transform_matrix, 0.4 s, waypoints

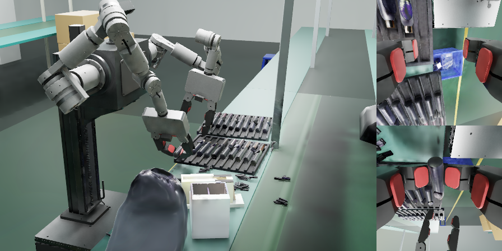R 275 18 53, -1 54 -84, -100 -1 1, 3. L 254 302 77, -25 0 -97, -97 7 25, 106. Camera 935 -1681 852, -32 88 -34, 94 34 0
right matrix: -0.002 -1.000 -0.012 0.275 -0.839 -0.005 0.544 0.018 -0.544 0.011 -0.839 0.053; gripper: 0.003
left matrix: -0.069 -0.965 -0.252 0.254 -0.997 0.072 -0.003 0.302 0.021 0.252 -0.968 0.077; gripper: 0.106

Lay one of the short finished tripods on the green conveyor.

right matrix: 0.001 -1.000 -0.013 0.275 -0.839 -0.008 0.543 0.018 -0.543 0.010 -0.839 0.062; gripper: 0.000
left matrix: -0.069 -0.965 -0.252 0.257 -0.997 0.072 -0.004 0.311 0.022 0.251 -0.968 0.077
